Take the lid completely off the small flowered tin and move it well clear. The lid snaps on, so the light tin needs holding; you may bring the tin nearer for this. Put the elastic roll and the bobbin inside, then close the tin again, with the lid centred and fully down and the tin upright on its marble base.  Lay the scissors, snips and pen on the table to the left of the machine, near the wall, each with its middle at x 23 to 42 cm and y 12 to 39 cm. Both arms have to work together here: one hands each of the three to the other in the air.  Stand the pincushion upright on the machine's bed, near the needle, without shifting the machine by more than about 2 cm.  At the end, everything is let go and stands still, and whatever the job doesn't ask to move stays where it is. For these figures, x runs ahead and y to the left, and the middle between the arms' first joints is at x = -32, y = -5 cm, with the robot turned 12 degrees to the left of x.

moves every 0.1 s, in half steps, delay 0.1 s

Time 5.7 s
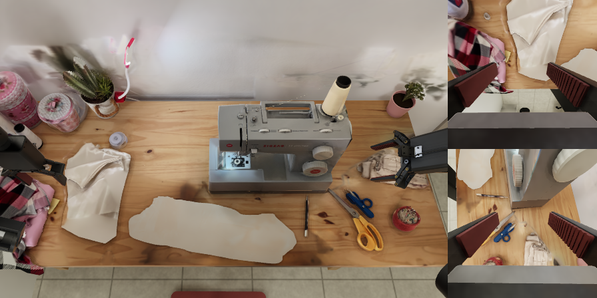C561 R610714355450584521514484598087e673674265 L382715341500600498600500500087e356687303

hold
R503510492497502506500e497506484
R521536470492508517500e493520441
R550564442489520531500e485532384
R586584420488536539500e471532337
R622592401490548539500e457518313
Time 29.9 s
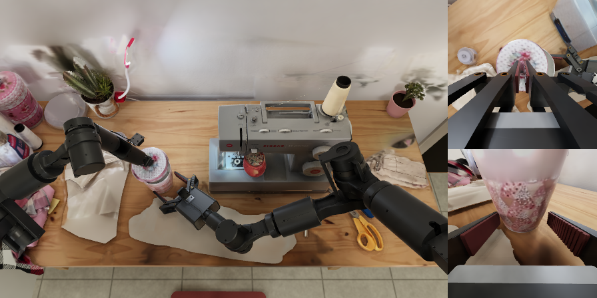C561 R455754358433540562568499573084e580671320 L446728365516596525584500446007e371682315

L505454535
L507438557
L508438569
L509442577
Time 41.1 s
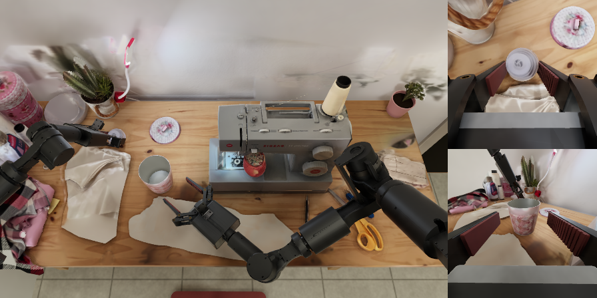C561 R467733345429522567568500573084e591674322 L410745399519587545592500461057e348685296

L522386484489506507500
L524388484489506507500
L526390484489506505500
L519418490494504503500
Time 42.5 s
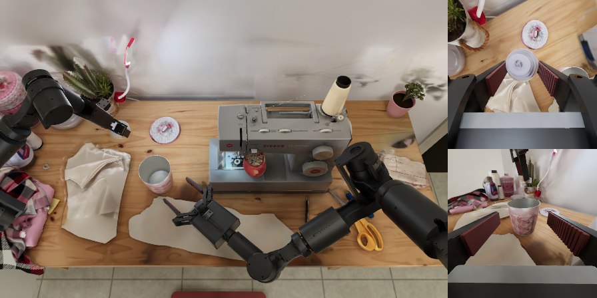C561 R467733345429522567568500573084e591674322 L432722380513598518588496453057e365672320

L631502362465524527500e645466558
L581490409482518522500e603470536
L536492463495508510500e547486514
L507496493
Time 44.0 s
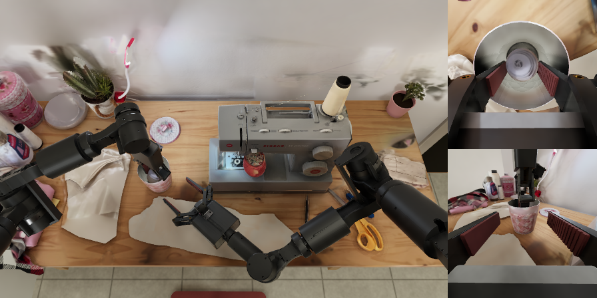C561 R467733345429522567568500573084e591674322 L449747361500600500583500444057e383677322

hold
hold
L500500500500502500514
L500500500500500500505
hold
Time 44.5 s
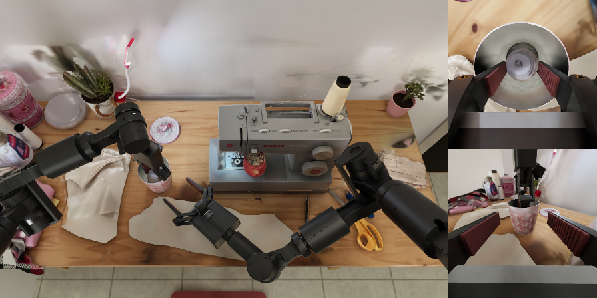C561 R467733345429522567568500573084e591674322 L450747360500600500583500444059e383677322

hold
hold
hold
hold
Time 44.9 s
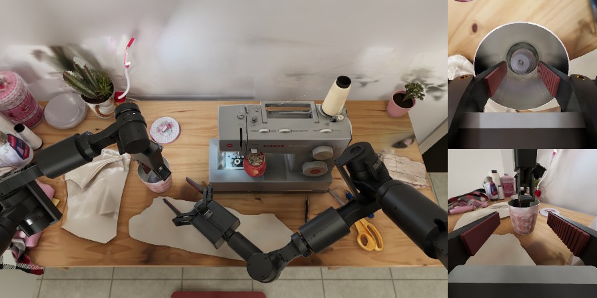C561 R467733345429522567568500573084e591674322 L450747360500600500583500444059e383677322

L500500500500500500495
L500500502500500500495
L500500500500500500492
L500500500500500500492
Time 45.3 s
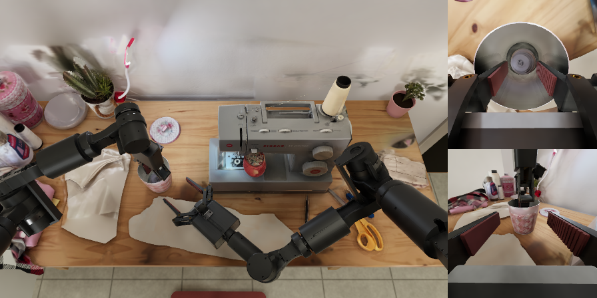C561 R467733345429522567568500573084e591674322 L450747360500600500583500444052e383677322

L500500500500500500492
L500500500500500500492
hold
hold
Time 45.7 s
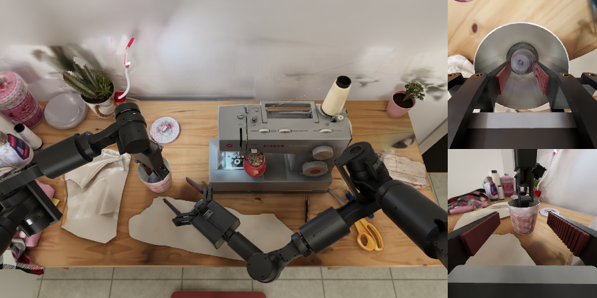C561 R467733345429522567568500573084e591674322 L450747360500600500583500444040e383677322

hold
hold
L500486500
L500472500
L500442502
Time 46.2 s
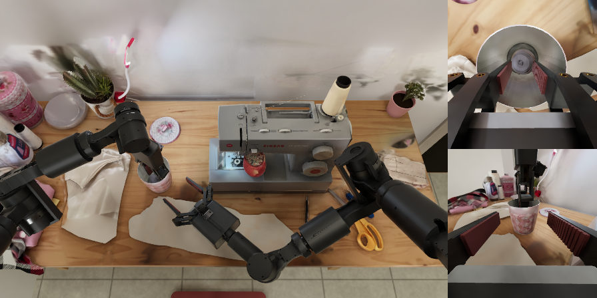C561 R467733345429522567568500573084e591674322 L450745360500600500583500444040e383675323

L500420502
L487410505500492500500
L475408506500486500500
L463416507502480498500
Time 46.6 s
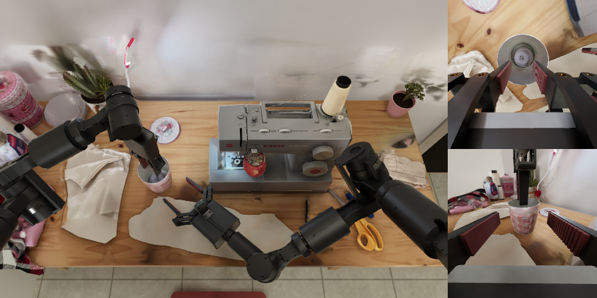C561 R467733345429522567568500573084e591674322 L447728361500600500586500448040e383670327

L457422508502476498500
L465446507500482500500
L479464506500490500500
L490484503
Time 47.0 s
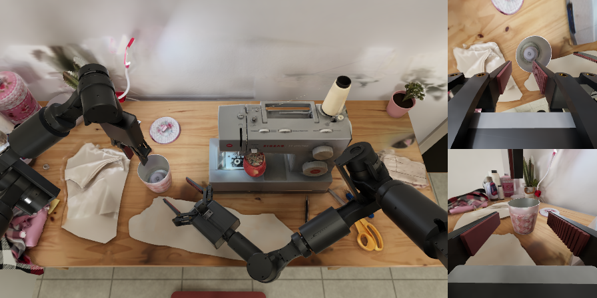C561 R467733345429522567568500573084e591674322 L440716362500600500592500460040e381667329

L498496502
hold
hold
L483508508498492498500e486506495
L437536526495474493500e450522477
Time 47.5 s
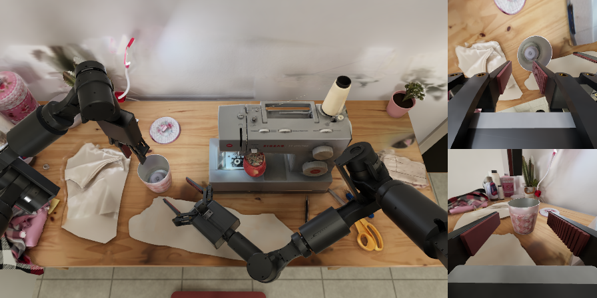C561 R467733345429522567568500573084e591674322 L440715362501600500592499462040e377668327

L371570548491450491500e406538453
L300594560491430493500e374542428
L238602552494420499500e358534407
L198594532497420506500e357518394
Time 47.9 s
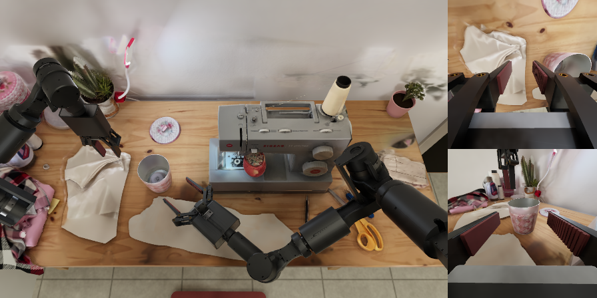C561 R467733345429522567568500573084e591674322 L403732374507600497600493506040e358673316

L194572508501428510500e373502398
L238544488503444512500e402490413
L331522484501466510500e441488446
L429508489499486506500e476492480
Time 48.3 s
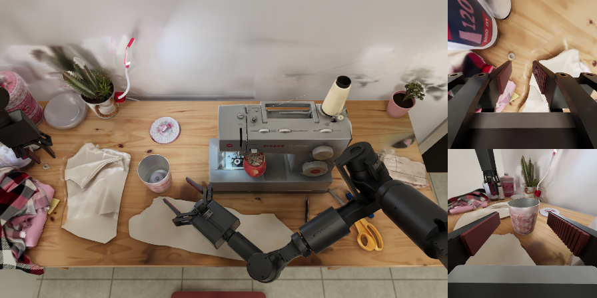C561 R467733345429522567568500573084e591674322 L351743374500600500589500546040e338674300

L484502497
hold
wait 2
L504532502e505510494
L508590501e516530483
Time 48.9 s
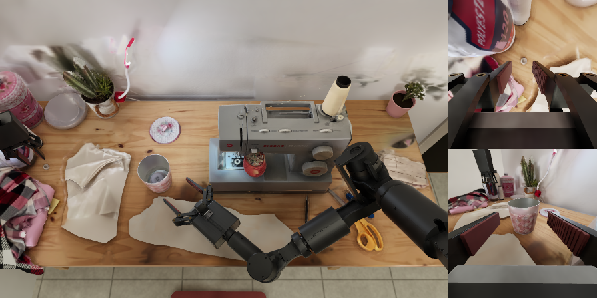C561 R467733345429522567568500573084e591674322 L350744375500600501588499547040e336674298

L507604495e518534480
L505558492e509520487
L502516496
hold
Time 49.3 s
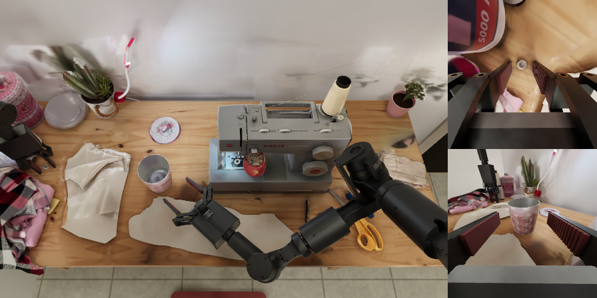C561 R467733345429522567568500573084e591674322 L351758374500600500589500547040e338678296

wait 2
L500500500500500500495
L500500500500500500495
L500500500500500500492
L500500500500500500492
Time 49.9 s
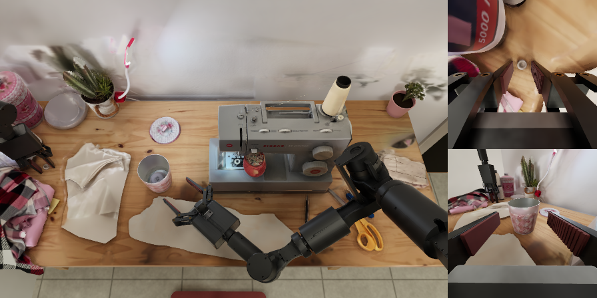C561 R467733345429522567568500573084e591674322 L351758374500600500589500547034e338678296

L500500500500500500492
L500500500500500500492
L500500500500500500492
L500500500500500500492
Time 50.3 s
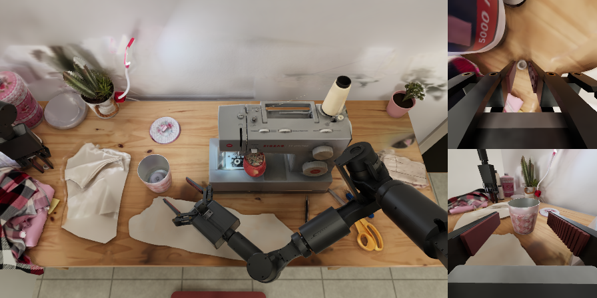C561 R467733345429522567568500573084e591674322 L351758374500600500589500547019e338678296

L500500500500500500492
L500500500500500500493
L500500500500500500495
L500500500500500500495
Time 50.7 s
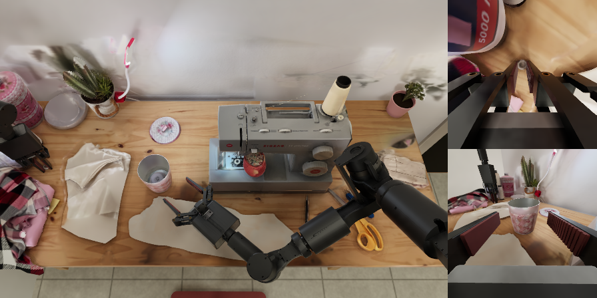C561 R467733345429522567568500573084e591674322 L351758374500600500589500547016e338678296

L500484500500500500506
L500468500
L510436499502504500500
L522410498502508500500
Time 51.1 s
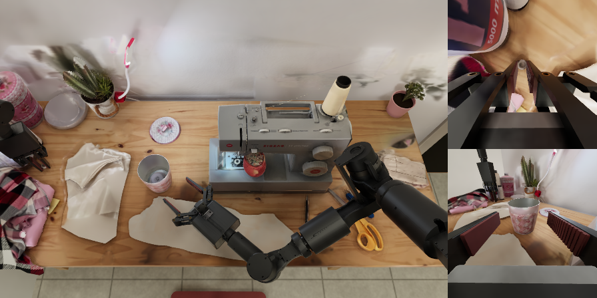C561 R467733345429522567568500573084e591674322 L352752373500600500589500545016e338676297

L547406496504514500500
L569414494506522499500
L577420493508524499500
L581420493508524499500
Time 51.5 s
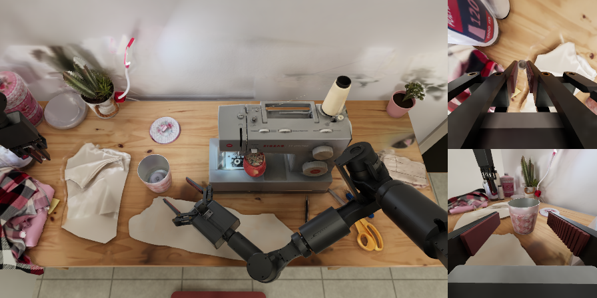C561 R467733345429522567568500573084e591674322 L364733372501600504594498533016e338673301

L579422493506524499500
L573426493506524501500
L553448497506518501500
L534468499504510498500
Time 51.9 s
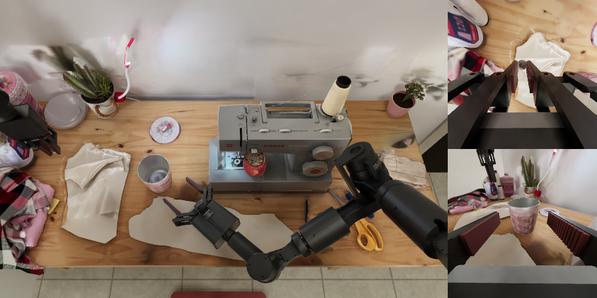C561 R467733345429522567568500573084e591674322 L379719371502600509598497517016e341671306

L516484499
L504496500
hold
hold
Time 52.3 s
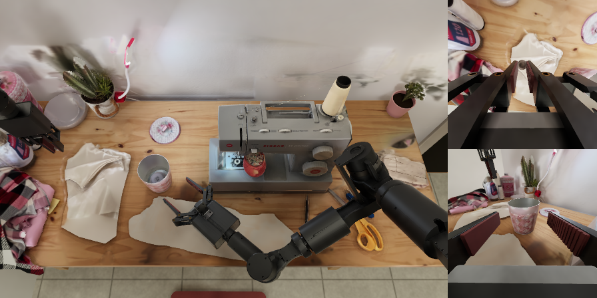C561 R467733345429522567568500573084e591674322 L380717371502600509599496516016e344672308

L528508501500508502500e515506507
L602528503506532503500e550524521
L691542502512560501500e591542533
L759542484516580497500e623548538
L781526462520584496500e634542532
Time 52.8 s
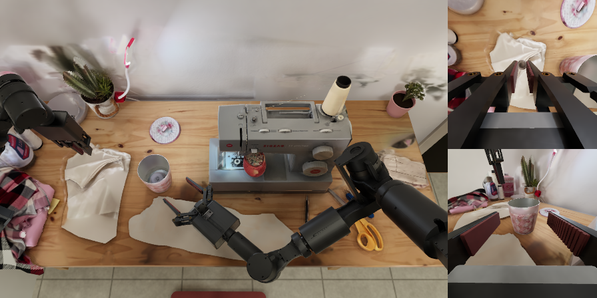C561 R467733345429522567568500573084e591674322 L414724370506599514597498478016e357677312

L752508447521574494500e622532523
L663498455514548495500e581518512
L570496478506520499500e536506505
L517500494
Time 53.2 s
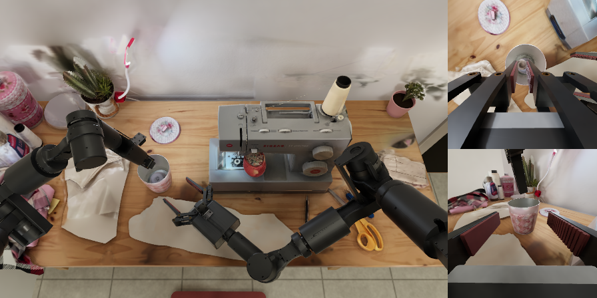C561 R467733345429522567568500573084e591674322 L450725362515597521583499444016e375682316

hold
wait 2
L504546502496500502500e499510488
L504636502487500507500e499528470
L496662496485500511500e499532464
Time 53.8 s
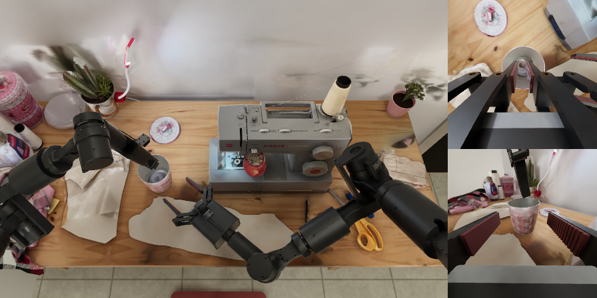C561 R467733345429522567568500573084e591674322 L451736363513597518583499444016e376683315

L493592491491498507500e500518480
L496524496
hold
hold
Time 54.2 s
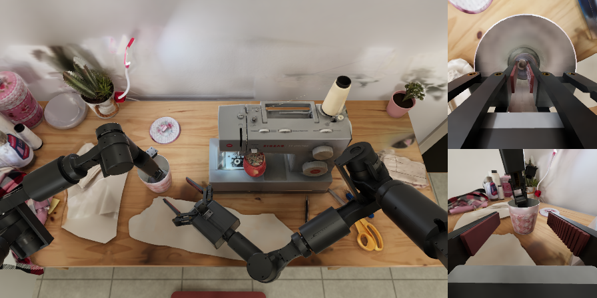C561 R467733345429522567568500573084e591674322 L449748362510599514583500444016e376687311

hold
L500500500500500500514
L500500500500500500513
L500500500500500500510
hold
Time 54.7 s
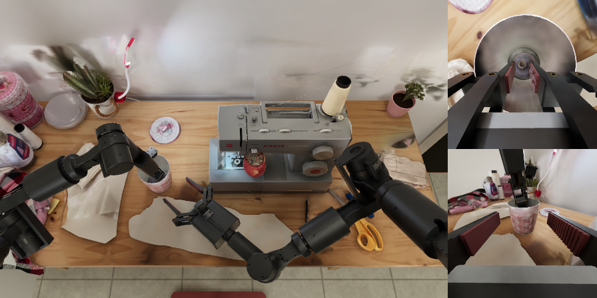C561 R467733345429522567568500573084e591674322 L449748362510599514583500444028e376686312

hold
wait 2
L500482500
L500466500
L501434506
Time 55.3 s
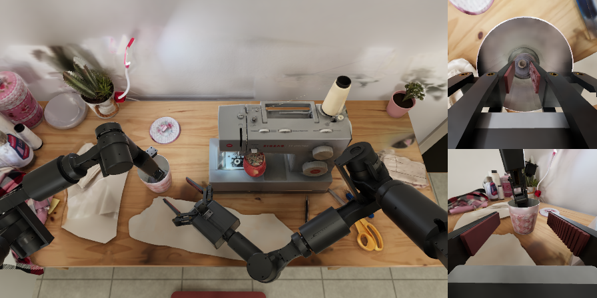C561 R467733345429522567568500573084e591674322 L450745361510599514583500444028e377685313

L501406508
L501408536
L500420562
L501448554
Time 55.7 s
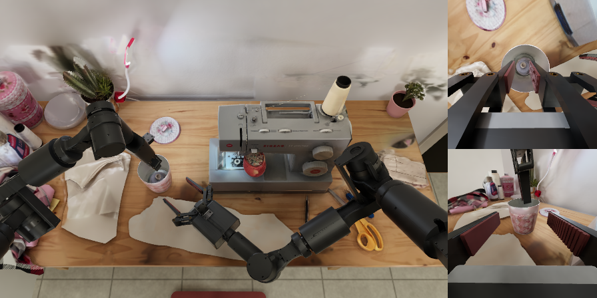C561 R467733345429522567568500573084e591674322 L449728368510599514583500444028e380679320

L500468540
L500486520
L501494506
hold
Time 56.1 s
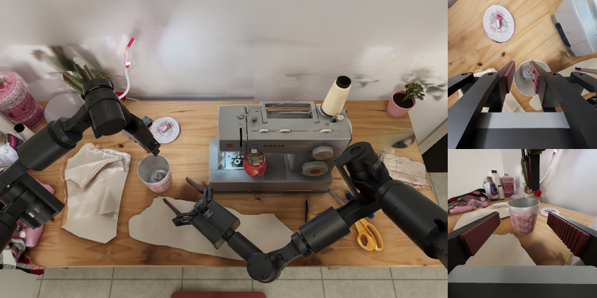C561 R467733345429522567568500573084e591674322 L449724373510598514583500444028e382675324

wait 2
L503504510e500502498
L510514539502500496500e508502501
L515530574505498492500e514504499
L513544600505496492500e522504502
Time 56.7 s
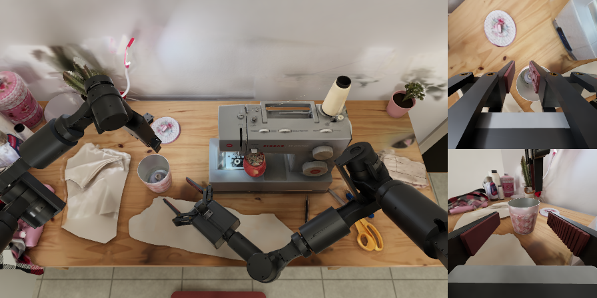C561 R467733345429522567569500573084e591674322 L451727381513598516583499444028e384675324

L506556609505496494500e530502503
L496564608506498497500e530502503
L485566593506498499500e528502501
L482558569504498500500e522502500
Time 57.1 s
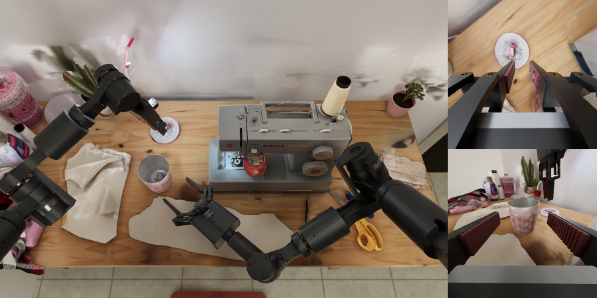C561 R467733345429522567568500573084e591674322 L450740403515597521583499444028e388675325

L486538539e514500501
L497514516e506500501
L500502504
hold
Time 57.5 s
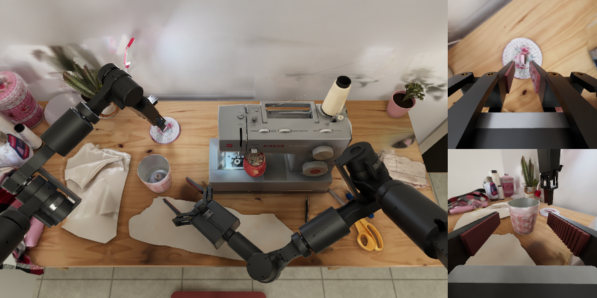C561 R467733345429522567568500573084e591674322 L448744408515597521583499445028e391675325

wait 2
L507526509e508502499
L516572522e524504496
L514582519e528504497
L505542507e514504497
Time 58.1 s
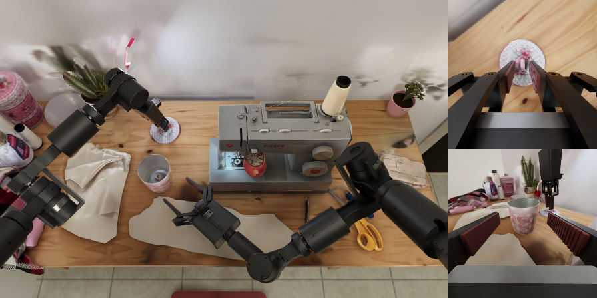C561 R467733345429522567568500573084e591674322 L450755411515597521583499445028e394675325

L502512500
L500502500
hold
hold
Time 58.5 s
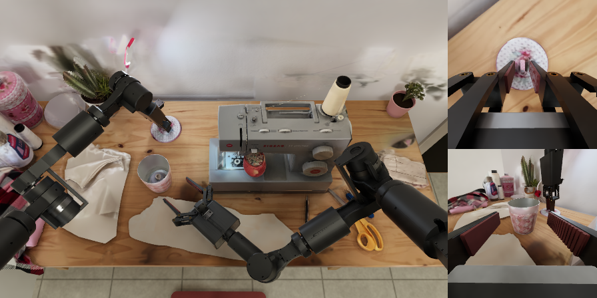C561 R467733345429522567569500573084e591674322 L451755413515596522583500445028e395675325

hold
hold
L500502498500502500473
L498502498500502500473
L498502498500500500483
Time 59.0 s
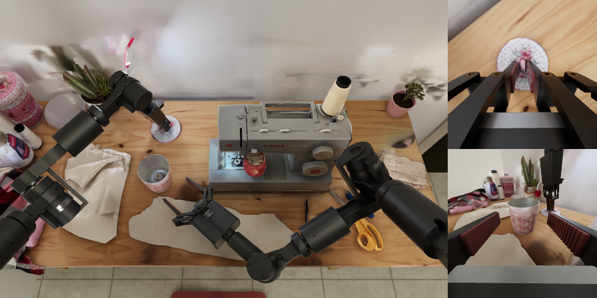C561 R467733345429522567568500573084e591674322 L452755413516596522583500444007e395675325

L498502498500500500494
L498502498500500500494
L498502498500500500494
L498486496
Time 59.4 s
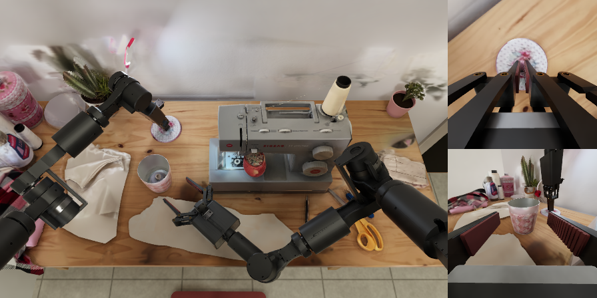C561 R467733345429522567568500573084e591674322 L452755413516596523583500444007e395676324

L499472494
L500442480
L497418472
L495410463
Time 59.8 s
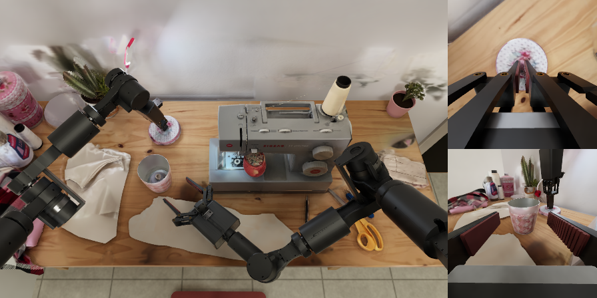C561 R467733345429522567568500573084e591674322 L451745408515596522582500443007e392675325

L496406457
L495410445500502500494
L494418435
L493430423500504500494
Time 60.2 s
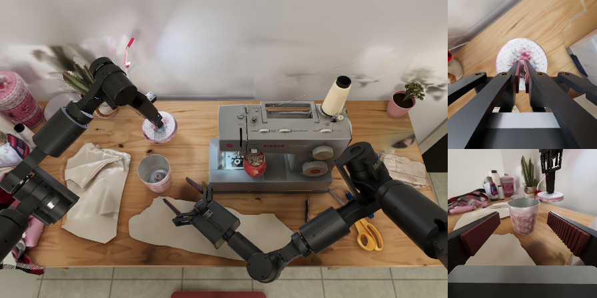C561 R467733345429522567568500573084e591674322 L450726397515596522582500443007e388675325

L494438415
L492442411
L492442411
L494446415
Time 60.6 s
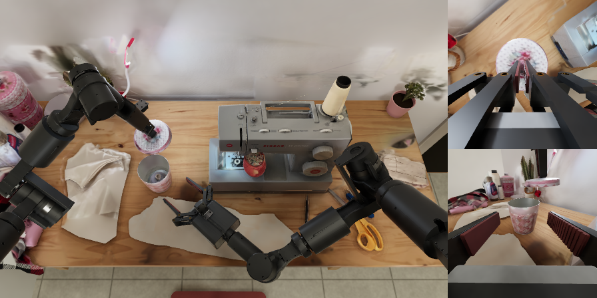C561 R467733345429522567568500573084e591674322 L448713379515596522582500443007e386677323

L493448419502504500494
L497462442
L499476464
L499488484
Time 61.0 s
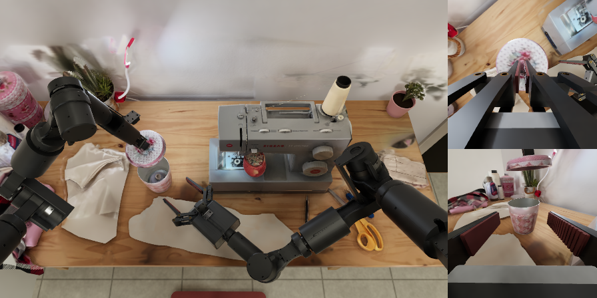C561 R467733345429522567568500573084e591674322 L447706366515596522581500442007e387678322

L500496496
hold
hold
L505540494500496500494e492520481
L512612483500488500494e475560441
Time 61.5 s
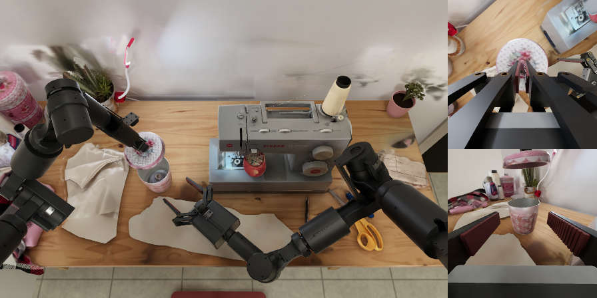C561 R467733345429522567568500573084e591674322 L448707366516596523582500442007e387681320

L510628475498488500494e472566431
L504574478498494502494e484536458
L499520492
hold
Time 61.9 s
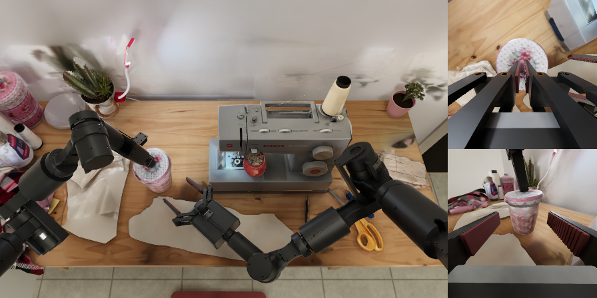C561 R467733345429522567568500573084e591674322 L449724362514597522585500447007e384688312

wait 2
L500502500
L500504498
L500506498
L500506498
L500506498
L500506498
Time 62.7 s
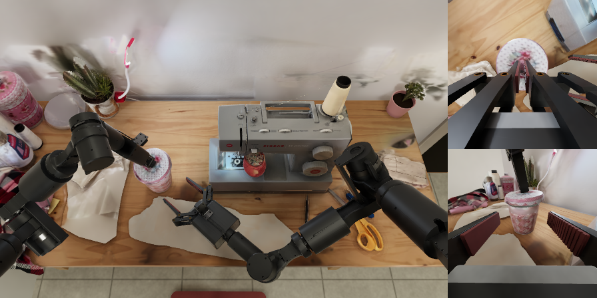C561 R467733345429522567568500573084e591674322 L449725362514596523585500447007e383688312

L500504498
L500504500
L500506500
L498506498
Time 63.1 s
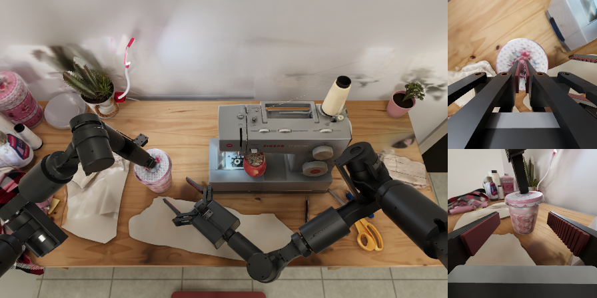C561 R467733345429522567568500573084e591674322 L449726362514596523585500447007e383689311

L500506498
L500506498
hold
hold
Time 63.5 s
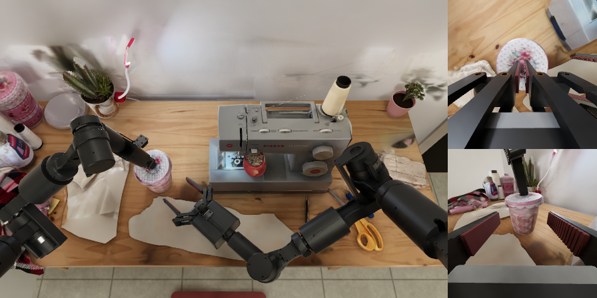C561 R467733345429522567568500573084e591674322 L449727362514596523585500447007e383689311

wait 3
L500502500
L498504502
L498504502
L498504502
L498504500
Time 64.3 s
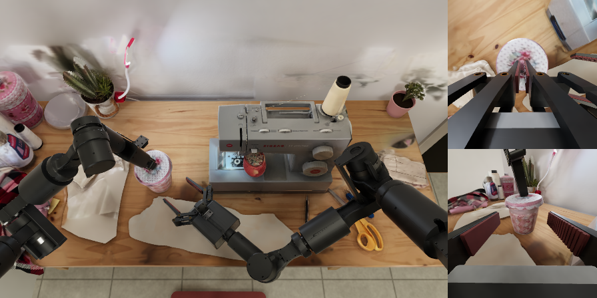C561 R467733345429522567568500573084e591674322 L449727362514596523585500447007e382689310

L498506500
L500504500
L500504500
L500504500
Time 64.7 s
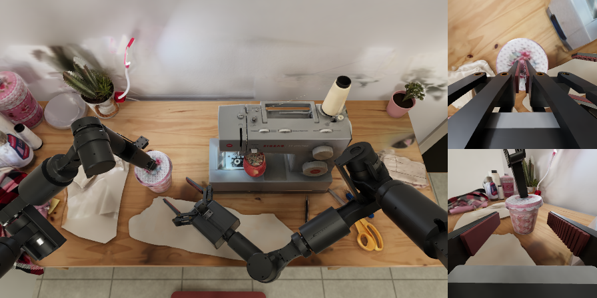C561 R467733345429522567568500573084e591674322 L449728362514596523585500447007e382690310

L500506500
hold
hold
L500504500
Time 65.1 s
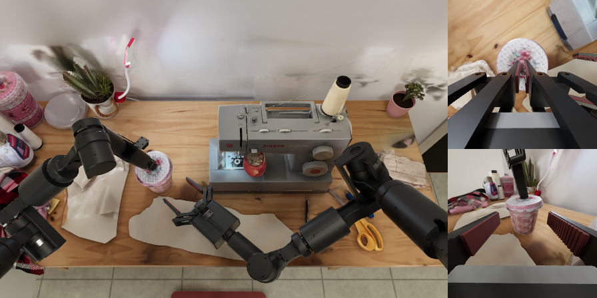C561 R467733345429522567568500573084e591674322 L449729362514596523585500447007e382690310

L500506500
hold
L500504500
hold
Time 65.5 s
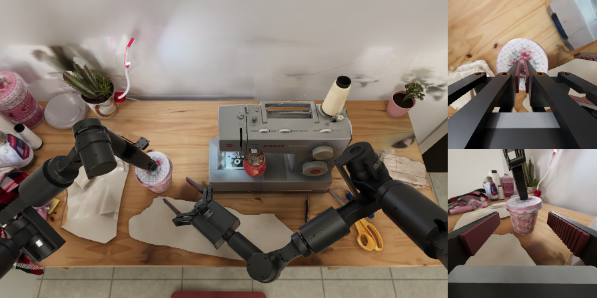C561 R467733345429522567568500573084e591674322 L449730362514596523585500447007e382690309

L500504500
Le507508493
L500504500e507508493
L500506498
